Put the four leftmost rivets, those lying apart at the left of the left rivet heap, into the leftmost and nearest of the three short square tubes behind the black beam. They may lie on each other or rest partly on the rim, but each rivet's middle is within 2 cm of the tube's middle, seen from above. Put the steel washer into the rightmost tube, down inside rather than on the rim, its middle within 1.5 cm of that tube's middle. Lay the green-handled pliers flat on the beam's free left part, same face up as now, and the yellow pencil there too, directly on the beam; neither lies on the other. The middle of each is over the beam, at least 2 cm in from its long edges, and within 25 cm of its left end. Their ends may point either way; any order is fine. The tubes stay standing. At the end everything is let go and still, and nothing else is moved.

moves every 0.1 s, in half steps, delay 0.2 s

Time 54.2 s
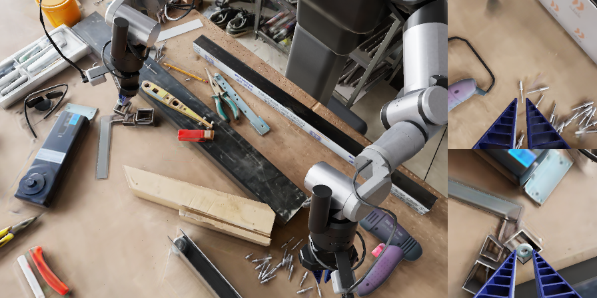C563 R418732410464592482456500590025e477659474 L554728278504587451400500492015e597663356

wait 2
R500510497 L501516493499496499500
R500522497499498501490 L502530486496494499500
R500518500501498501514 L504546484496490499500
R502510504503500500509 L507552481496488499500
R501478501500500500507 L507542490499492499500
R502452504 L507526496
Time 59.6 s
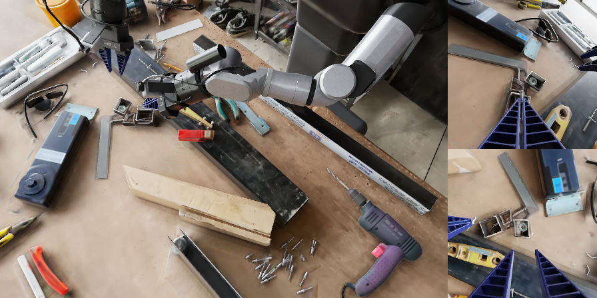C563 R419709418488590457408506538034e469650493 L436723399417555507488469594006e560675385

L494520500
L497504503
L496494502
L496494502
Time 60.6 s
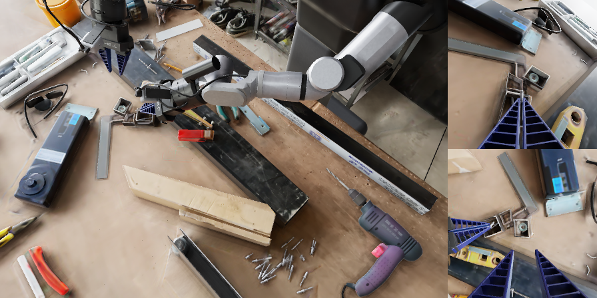C563 R419709418488590457408506538034e469650493 L435728400416554507488470594006e557676390

hold
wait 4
L500510500
L500518500
L500514500501500499514
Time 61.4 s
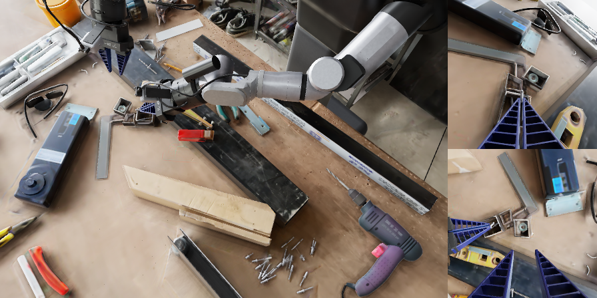C563 R419709418488590457408506538034e469650493 L435729399416554507488470595006e557676390

L499504501501500499508
L500474500500500500505
L503450500
L516414480e523470441
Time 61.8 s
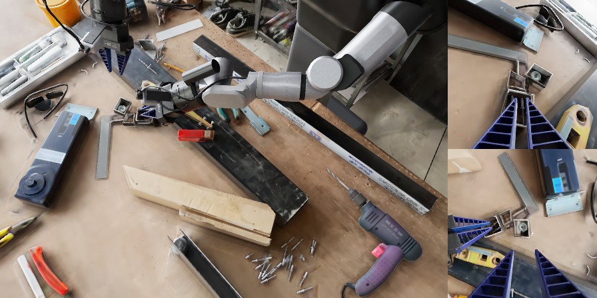C563 R419709418488590457408506538034e469650493 L435730399417556507487470594014e558676388

L533396465e535464426
L561428439500500500500
L580466427501498499500
L594498407501494496500
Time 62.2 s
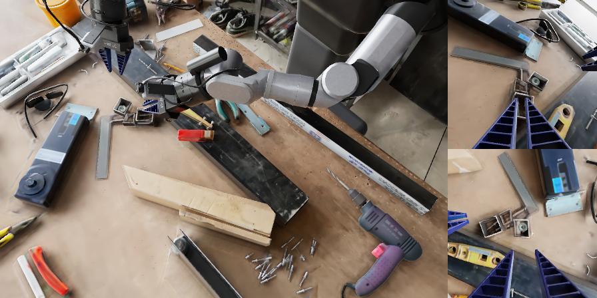C563 R419709418488590457408506538034e469650493 L442713391417555506487470594014e566672377

L591498413
L591498410500496497500e591512457
L591498410501494496500e587510467
L590498411503492494500
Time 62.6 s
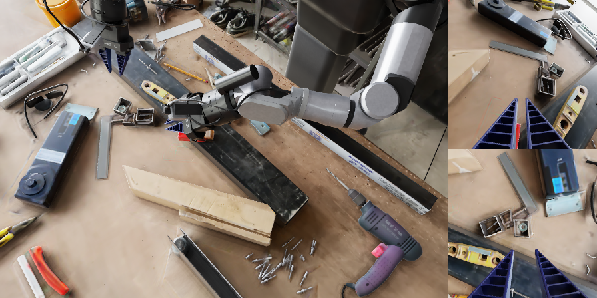C563 R419709418488590457408506538034e469650493 L462714371419558503483471594014e583671364

L591500404501490493500
L591498407500488492500
L592498406501486490500
L591498407501484487500e561488489
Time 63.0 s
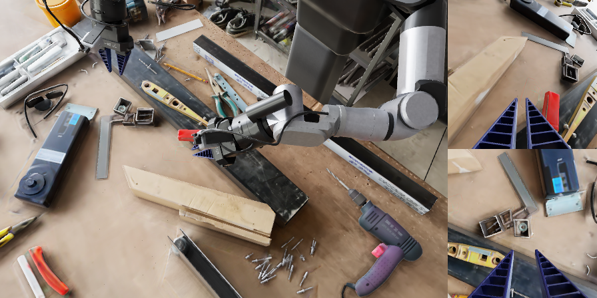C563 R419709418488590457408506538034e469650493 L481714352422562498474471592014e599669358

L591500404501480484500e552488494
L592498406502478483500
L592498403501474482500
L594500401501472479500
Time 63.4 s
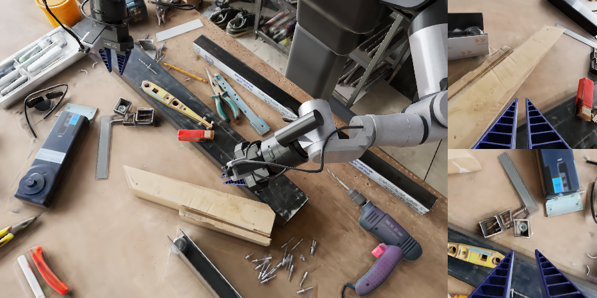C563 R419709418488590457408506538034e469650493 L501714333431571489459474587014e611665355

L592500403501472479500
L591498401501470479500e508484497
L589498403501470479500e500488497
L588512404501470479500
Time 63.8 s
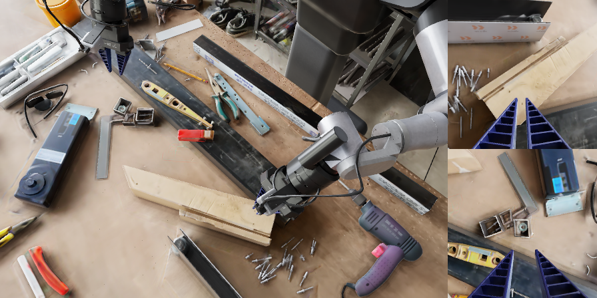C563 R419709418488590457408506538034e469650493 L521715313447581476438482577014e615659354

L589522403502470477500
L587542412502472477500
L579554420501472479500
L558550445502478483500
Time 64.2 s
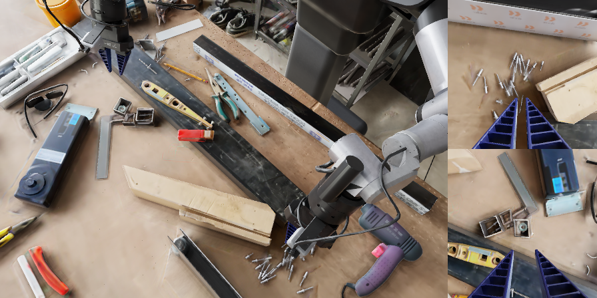C563 R419709418488590457408506538034e469650493 L539720293467589468422493562014e612658353

L537536461503486489500
L516516480501494496500
L504504493
L496498499
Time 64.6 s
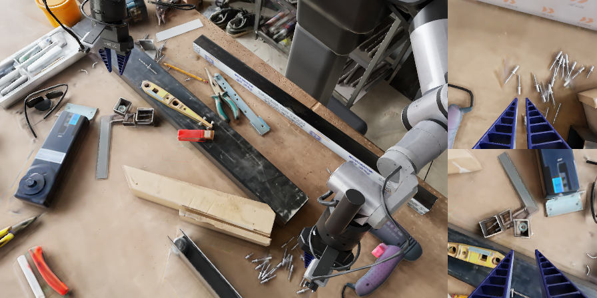C563 R419709418488590457408506538034e469650493 L548728285479592466415500553014e607658354

hold
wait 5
L496516496
L491530489
L493546485
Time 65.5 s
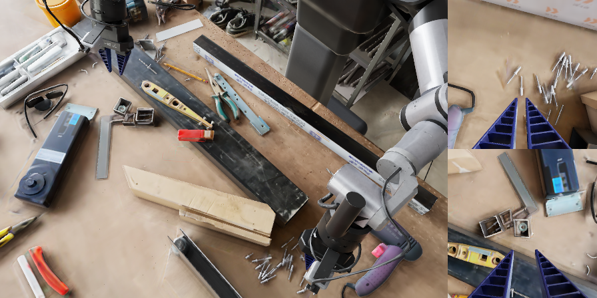C563 R419709418488590457408506538034e469650493 L547729284478591466415499553014e604659354

L494552480499500499500
L500542489
L506526494
L504512496499500499486
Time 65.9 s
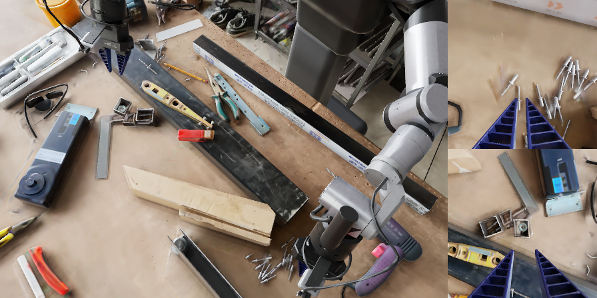C563 R419709418488590457408506538034e469650493 L545738282478591466416499553014e598662355

L503506500500500500486
L503502500500500500495
L503502500500500500495
L503502500501500499495
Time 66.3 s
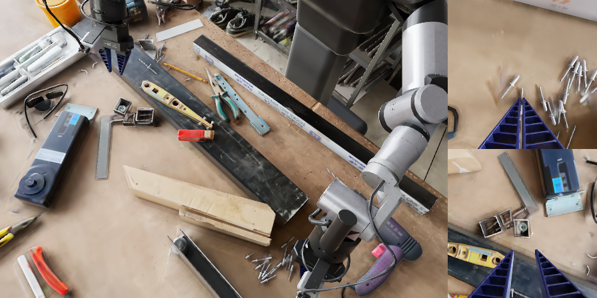C563 R419709418488590457408506538034e469650493 L545739281478591466415500553005e596663356

hold
hold
hold
hold
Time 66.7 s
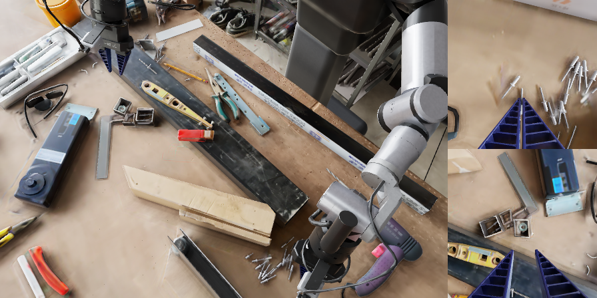C563 R419709418488590457408506538034e469650493 L546739281478591466416500554005e597662356

L500476503
L499452504
L489408503
L482378508
L451388537496500504495
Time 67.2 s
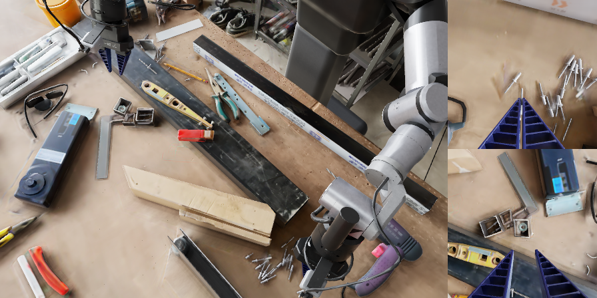C563 R419709418488590457408506538034e469650493 L546731283480592467415500553005e599659355

L427416566497498506495
L410460589496500504495
L408484591496496504495
L402500603499498504495
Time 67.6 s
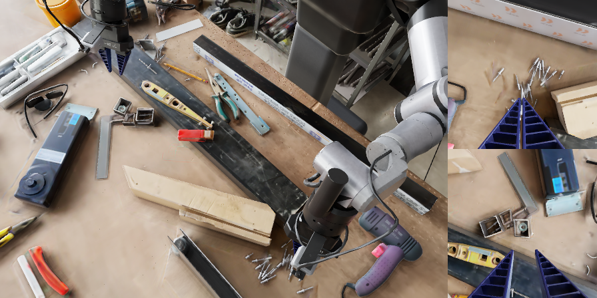C563 R419709418488590457408506538034e469650493 L534714294478591465413498549005e600655354

L402496597497498506495e445528517
L402494597497498506495e438530521
L401496602499498507495
L402494597497504509495
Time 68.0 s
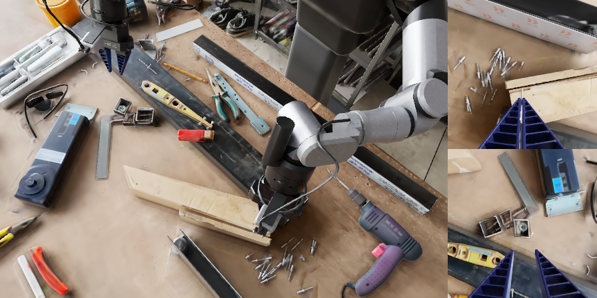C563 R419709418488590457408506538034e469650493 L515715315477590463411496546005e592659356

L403496599497510511495
L405496597497514511495
L403494599498518514495
L402494597496524518495
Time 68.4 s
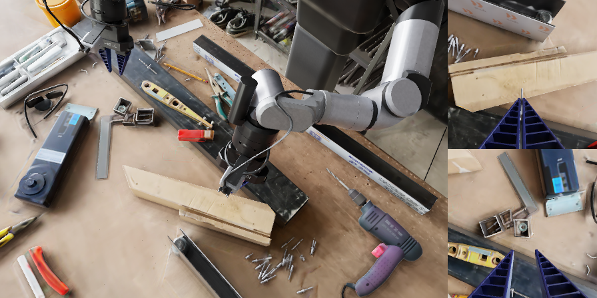C563 R419709418488590457408506538034e469650493 L496715335470588464414491550005e581663362

L403496599496530518495
L405496600495536520495
L403494599495540523495e473534535
L405498600496544524495e478538535
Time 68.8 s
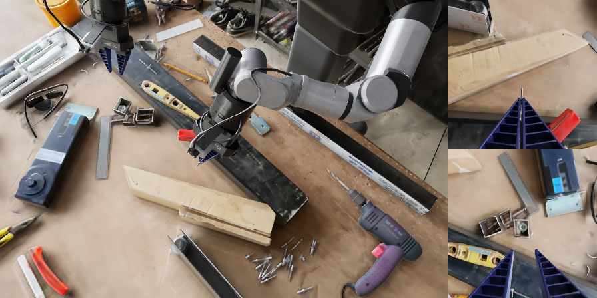C563 R419709418488590457408506538034e469650493 L477714355451582470428481566005e573667368

L406500601498544526495
L408498594495544526495
L408502597495546526495
L409508596496544524495
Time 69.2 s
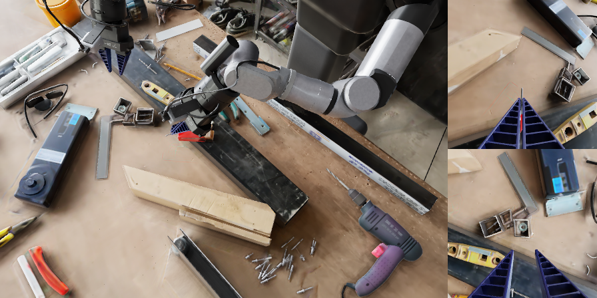C563 R419709418488590457408506538034e469650493 L457714377430570488458473587005e568672374

L412514593495540523495
L431548570496524516495
L450580547499510507495
L476574519
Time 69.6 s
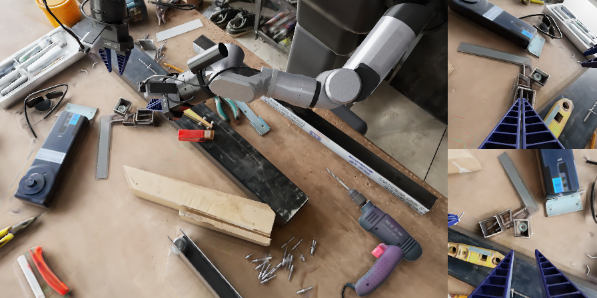C563 R419709418488590457408506538034e469650493 L439718396418557507488471595005e561675383

L492550503
L496520496
L497508500
hold
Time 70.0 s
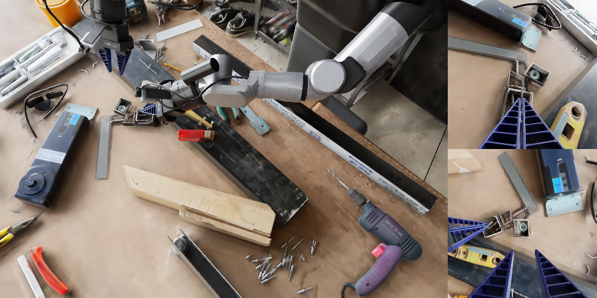C563 R419709418488590457408506538034e469650493 L436729399419558509489471595005e558677390

L497496500
L497494500
L497496500
L499496499
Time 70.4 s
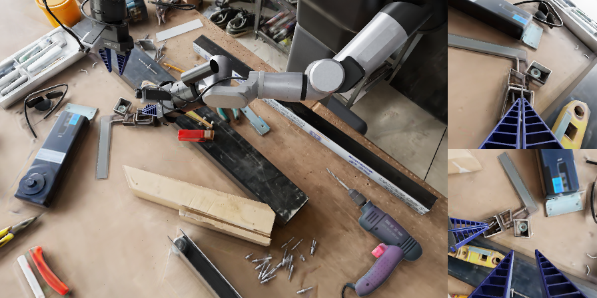C563 R419709418488590457408506538034e469650493 L436730399419558509489471595005e557677391

hold
hold
hold
hold
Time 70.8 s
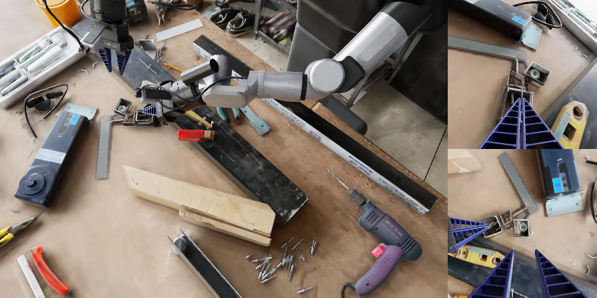C563 R419709418488590457408506538034e469650493 L436729399418557508489471595005e557677391

L499508499
L499516499
L501514501500500500514
L501506501500500500509
L503478500500500500506
L506450497e506476467
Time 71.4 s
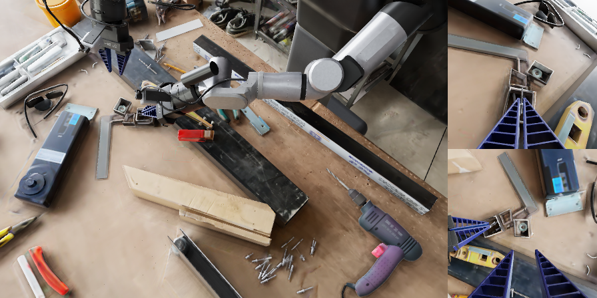C563 R419709418488590457408506538034e469650493 L436731399418557508489472595015e558677390

L519416480e521468440
L536400465
L561430436500500500500
L580466419500498500500
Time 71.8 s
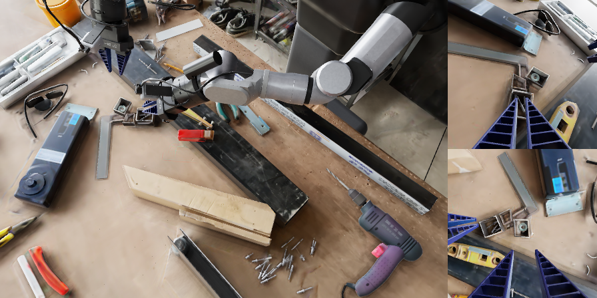C563 R419709418488590457408506538034e469650493 L440717393419558507488472595014e563673381

L594500404
L594502407500498497500
L594502404e588516460
L592502406500496497500e587516470
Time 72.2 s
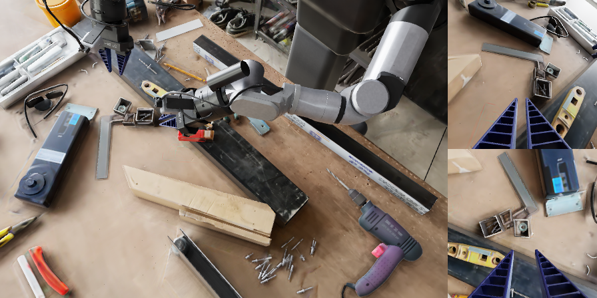C563 R419709418488590457408506538034e469650493 L458713374419559506487473595014e579672367

L592502403501492496500
L592500400498492496500
L594502401497492494500
L594504401498490493500
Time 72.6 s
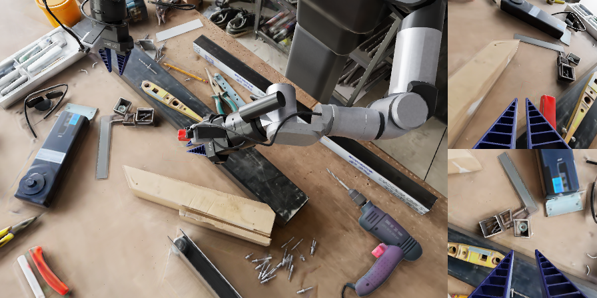C563 R419709418488590457408506538034e469650493 L477713354421561502482474595014e596672360

L594502401498488490500e563490491
L594504399497484489500e558492494
L592502397498482490500
L595502397497482489500
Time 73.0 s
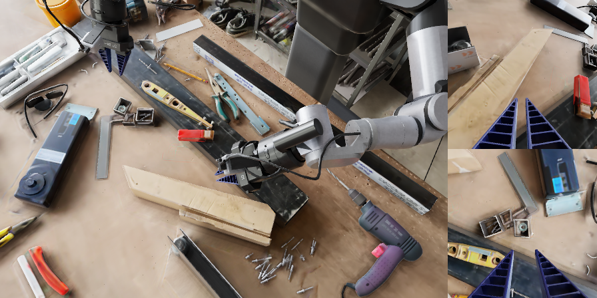C563 R419709418488590457408506538034e469650493 L496714334425566494473478594014e610668356

L596504396495480487500
L595504397494478486500
L595504400495478485500
L596504399495478485500
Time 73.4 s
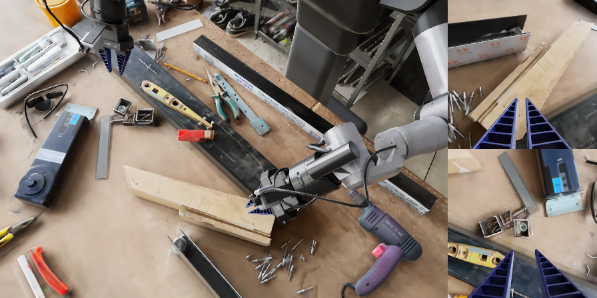C563 R419709418488590457408506538034e469650493 L516714313433572482459484590014e618664355

L595516397495478485500e510498501
L595526400495478485500e501506501
L585548410495478487500
L581560414495478487500
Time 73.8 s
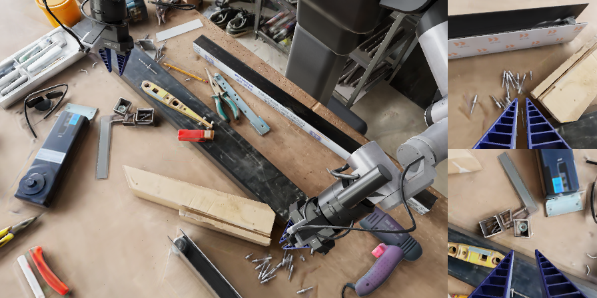C563 R419709418488590457408506538034e469650493 L535717292445578470444493583014e621661355

L562558440500484489500
L543540458498490493500
L518518478
L508510494
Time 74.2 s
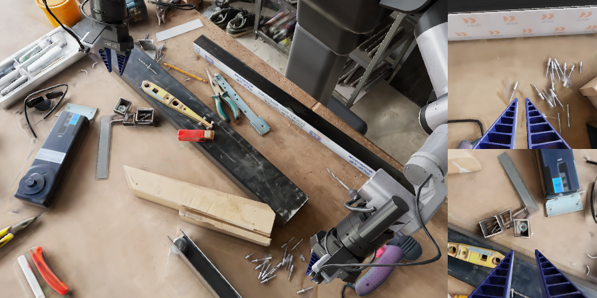C563 R419709418488590457408506538034e469650493 L548726279455581462435500576014e619663355

hold
hold
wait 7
L493516496
L488530492499504501500
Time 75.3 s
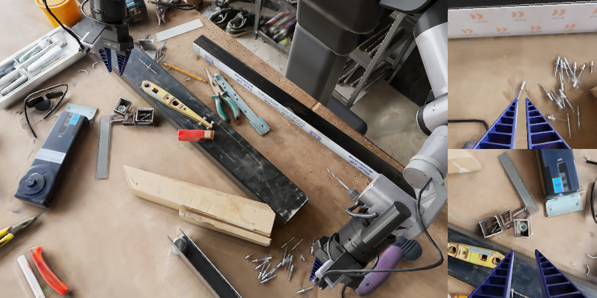C563 R419709418488590457408506538034e469650493 L549728278455581461435500576014e617664355

L486542489497506503500
L486548486497506506500
L490538490
L497522494
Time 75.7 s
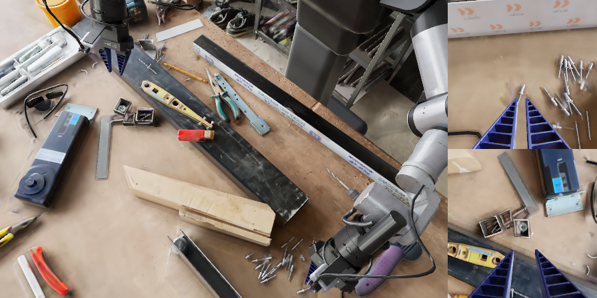C563 R419709418488590457408506538034e469650493 L546736276452579462439501579014e613667356

L497506497500498503486
L497500500501500501486
L499498499500500500493
L499498499500500500493
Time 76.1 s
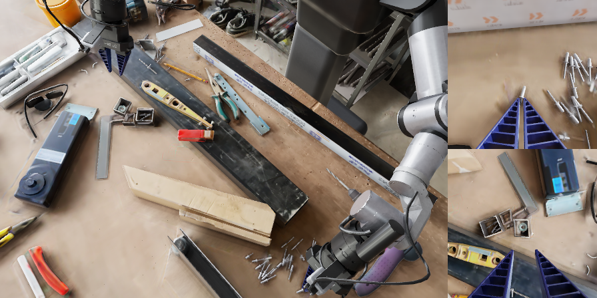C563 R419709418488590457408506538034e469650493 L546740276452579462438500579008e610669357

L497498500500500500493
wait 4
L499474501
L497448503
L493406504
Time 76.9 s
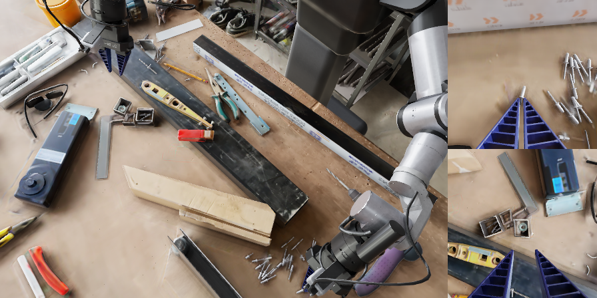C563 R419709418488590457408506538034e469650493 L545738276452579463438499578008e611667356

L489380512
L459394541497498503493
L430424571497494503493
L413470600500498500493
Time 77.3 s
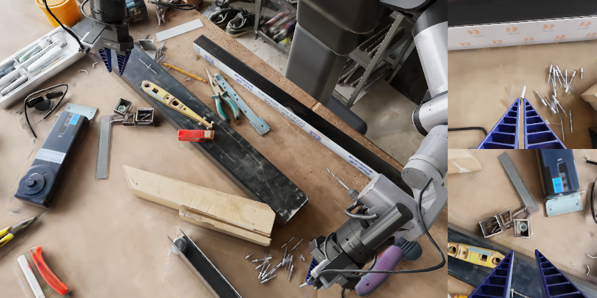C563 R419709418488590457408506538034e469650493 L542717279452579461435499576008e616662354

L409488604499496501493
L405500609500496503493e463534507
L404500610500496503493e448540508
L402496609500496506493
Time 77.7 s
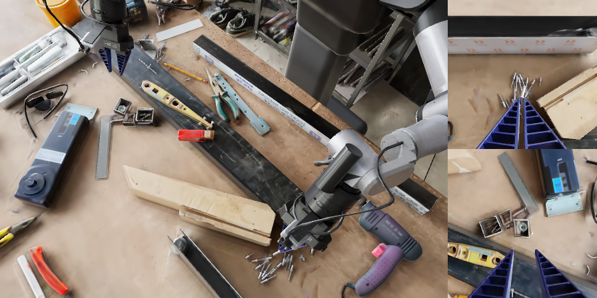C563 R419709418488590457408506538034e469650493 L525714299454579458431499573008e613662355

L404496607500498506493
L407500607502500504493
L406498604503504506493
L406498604503510508493
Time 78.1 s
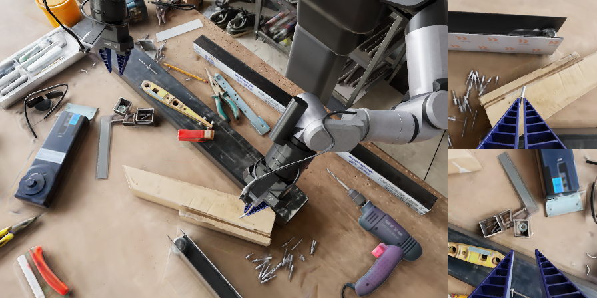C563 R419709418488590457408506538034e469650493 L505714321453577457429495570008e600669358

L408498603502512510493e430532536
L408500606502516510493e435534540
L408500606506520511493
L409500601505524513493
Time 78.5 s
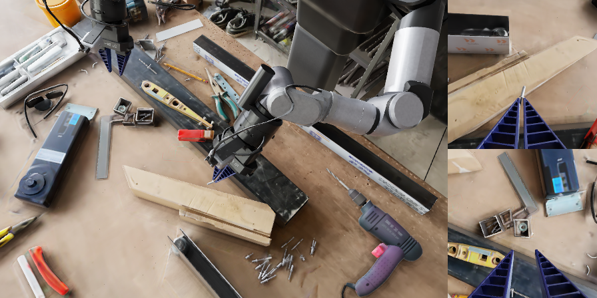C563 R419709418488590457408506538034e469650493 L486714343445575463435489576008e587674363

L411500600503528514493
L409502601503532514493
L409502601506532514493e453518544
L411502603506532514493e453516546
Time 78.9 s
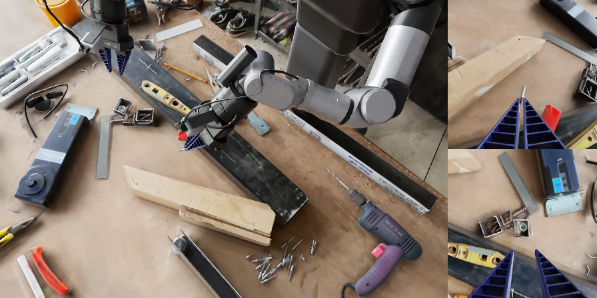C563 R419709418488590457408506538034e469650493 L467714364431569478454481587008e576677371

L411500600507532515493
L411508597506532517493
L412516596505530515493
L435554574503520508493
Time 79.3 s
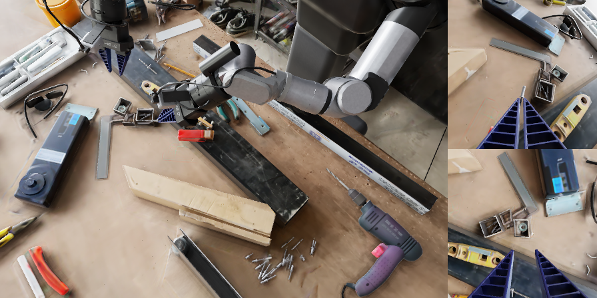C563 R419709418488590457408506538034e469650493 L447714387420561500479474594008e566679381

L453584549503508503493
L479584522
L492556509
L497524497
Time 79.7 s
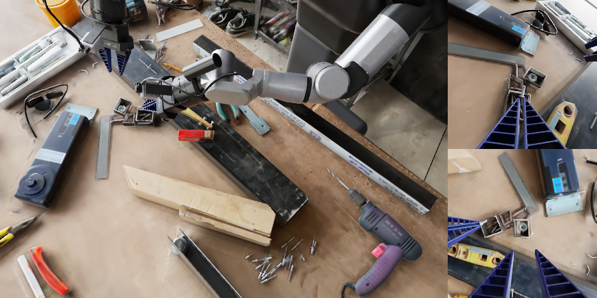C563 R419709418488590457408506538034e469650493 L437726399418557509490471595007e559679390

L500508500e498492496
Le500492492
L501500496
hold
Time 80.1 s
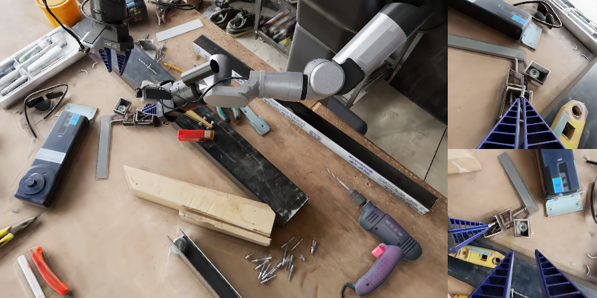C563 R419709418488590457408506538034e469650493 L436729399419557508489471595007e558679392

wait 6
L500510500
L500518500
L501516499499500499514
L500506500499500499507
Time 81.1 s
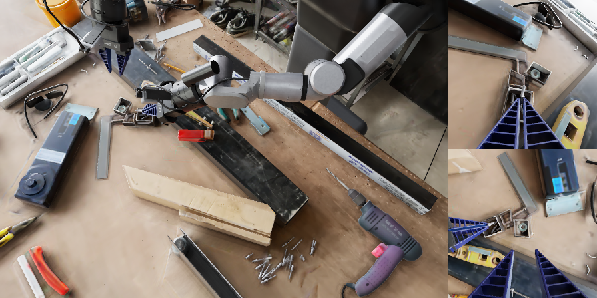C563 R419709418488590457408506538034e469650493 L436731399418557508489471595007e558679392

L501478501
L504452504e505478469
L521418509494512497500e514464444
L540400519487524493500
